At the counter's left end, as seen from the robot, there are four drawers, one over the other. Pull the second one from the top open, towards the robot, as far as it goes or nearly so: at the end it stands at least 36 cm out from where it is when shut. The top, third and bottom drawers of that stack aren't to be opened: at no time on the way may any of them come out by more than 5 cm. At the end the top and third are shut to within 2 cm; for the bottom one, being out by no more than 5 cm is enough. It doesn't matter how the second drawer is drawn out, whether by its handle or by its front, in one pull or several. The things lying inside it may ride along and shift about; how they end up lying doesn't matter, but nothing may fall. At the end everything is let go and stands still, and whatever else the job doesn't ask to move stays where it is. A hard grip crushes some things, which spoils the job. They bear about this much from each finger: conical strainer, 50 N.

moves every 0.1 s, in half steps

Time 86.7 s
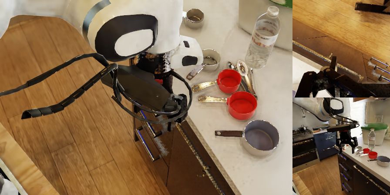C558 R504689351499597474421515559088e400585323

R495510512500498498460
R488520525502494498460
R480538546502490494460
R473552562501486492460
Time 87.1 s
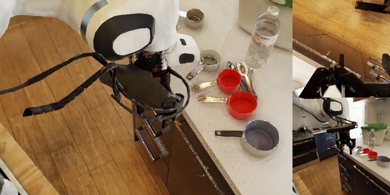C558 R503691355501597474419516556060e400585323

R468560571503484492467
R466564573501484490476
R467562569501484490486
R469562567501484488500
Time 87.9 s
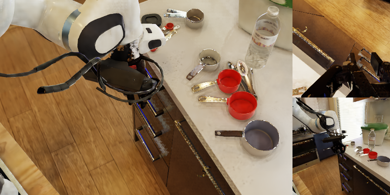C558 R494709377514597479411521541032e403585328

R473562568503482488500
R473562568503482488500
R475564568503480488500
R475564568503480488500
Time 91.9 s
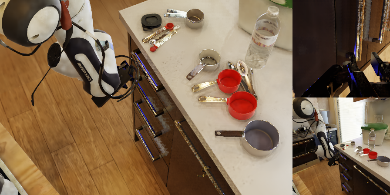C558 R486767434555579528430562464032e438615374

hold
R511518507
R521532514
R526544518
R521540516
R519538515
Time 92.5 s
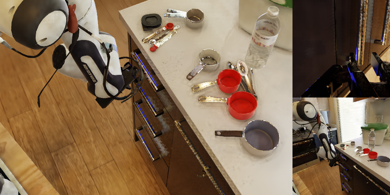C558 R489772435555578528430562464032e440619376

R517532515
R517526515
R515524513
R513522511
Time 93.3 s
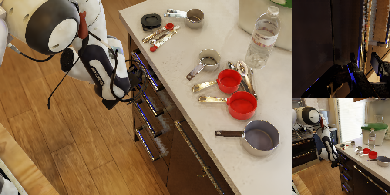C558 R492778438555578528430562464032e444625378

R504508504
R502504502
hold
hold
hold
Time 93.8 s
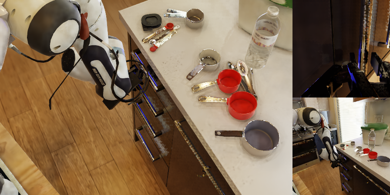C558 R493778438555578528430562464032e444626378

R500502500498498502468
R500502500498498502468
R498502500498498502472
R498502500498498502481
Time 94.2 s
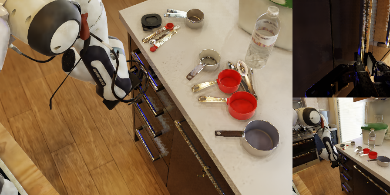C558 R493779438555579528430562464016e444626378

R500500500498498500484
R500500500498498500484
R500500500498498500484
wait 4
R483500493496498502490
R469500484496500506490
R441500471495500510490
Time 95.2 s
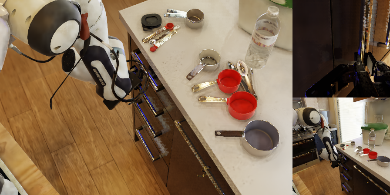C558 R493779438555579528430562463016e444626378

R414500457493500515490
R389500443491500519490
R370500432490502521490
R362500429488502523490
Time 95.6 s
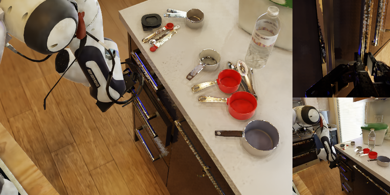C558 R485779434551581527428558462016e443623377

R360500427488502523490
R360500427488502523490
R362500429488502523490
R364500429488502523490
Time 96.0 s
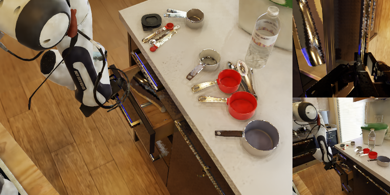C558 R471779427545586524424551460016e440619375

R364498429488502521490
R366498428488502521490
R366498428488502521490
R366498430488502521490
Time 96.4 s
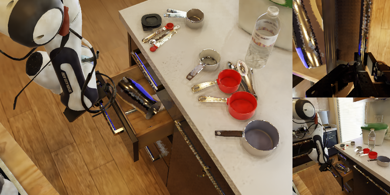C558 R457779420538590520420543458016e438615374

R366498430490502521490
R368498430490502521490
R368498430490502521490
R368498430490504521490
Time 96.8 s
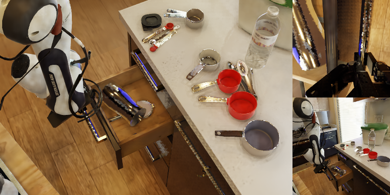C558 R444779413531593517418536455016e436613373

R368498430490504521490
R370498430490504521490
R370498432490504521490
R376498434489504519490
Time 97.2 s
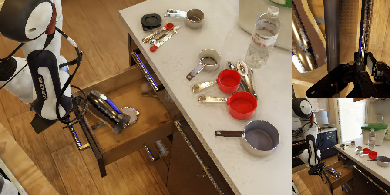C558 R430779406524596513416528454016e434611373

R387498441489504519490
R401498446491504515490
R425498460493504513490
R437498465495506508490
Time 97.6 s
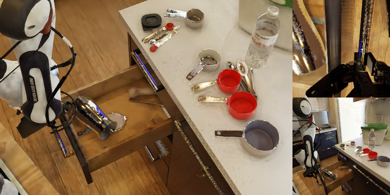C558 R419779401518598510414521453016e433611373

R443498468495506508490
R447498470494506506490
R448498472494506506490
R450498472494506506490
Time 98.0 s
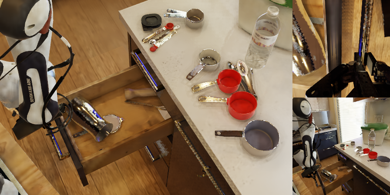C558 R416779399517598509414519453016e432611373

R450498472494504506490
R450496472494504506490
R450496472495504508490
R456496475496506506490
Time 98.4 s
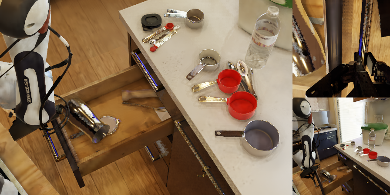C558 R413779397515598508414518453016e432611374

R460496477496506506490
R464496481496506504490
R468496482496506504490
R470496482496506504490
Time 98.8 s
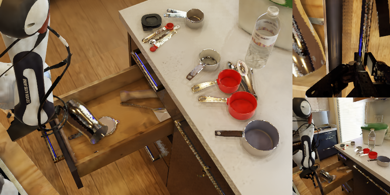C558 R412779397515599508414517453016e432611374

R473496484496504504490
R473496484496504504490
R475498484498504504490
R481498487
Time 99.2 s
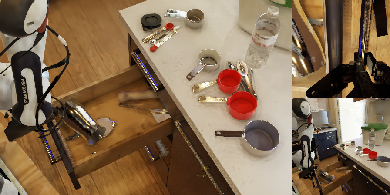C558 R410779396514599507413515453016e431611374

R487498493
R494498494
hold
hold
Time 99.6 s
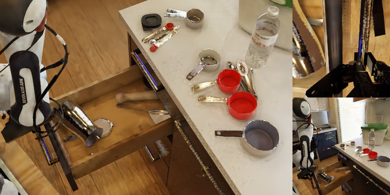C558 R408779395513599507412514454016e430611375

R504498500
R504498500
R504492500500502500514
R504486500500502500509
R504452500500502500509
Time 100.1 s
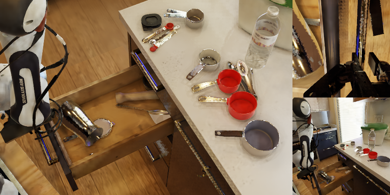C558 R407778394511599506412513455025e430610374

R512418503
R525380508505498488500
R539352511510494477500
R560352519513494467540
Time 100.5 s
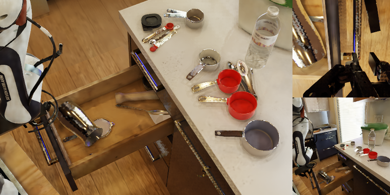C558 R406767396511599506411513457026e422601366

R572360522517494463540
R563396515514494471540
R551432506508494479540
R540462499503496486540
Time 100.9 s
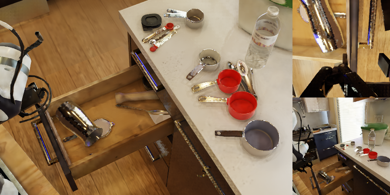C558 R411753398522597513413525457060e408590351

R532482497499496490532
R528490502499496492524
R526494504500496494515
R524494504500496494506
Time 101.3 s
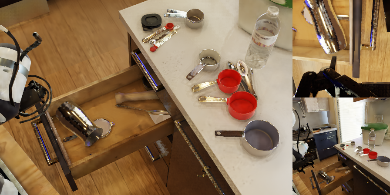C558 R413752397523596513413526457088e407589348

R518494505500496494500
R512496505500496496500
R506498504
hold
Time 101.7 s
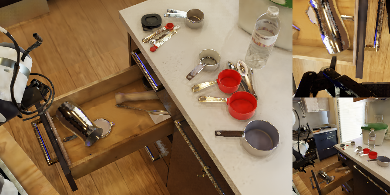C558 R414751398525596513415528456088e407589348

hold
hold
hold
hold
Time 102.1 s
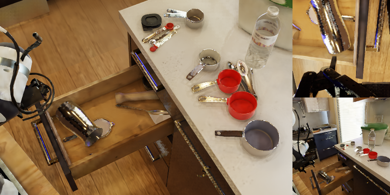C558 R415751398525596513415528456088e406589348

hold
hold
hold
hold
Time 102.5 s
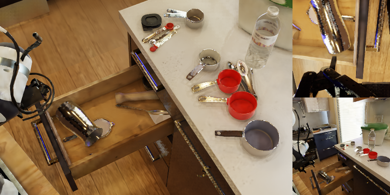C558 R415751398525596513415528456088e406589348

hold
hold
hold
hold
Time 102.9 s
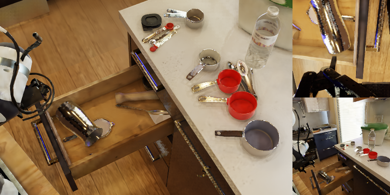C558 R415751398525596513415528456088e406589348

hold
hold
hold
hold
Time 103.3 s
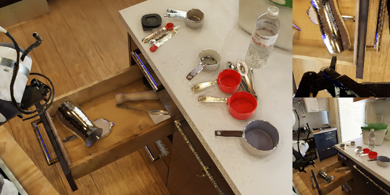C558 R415751398525596513415528456088e406589348

done
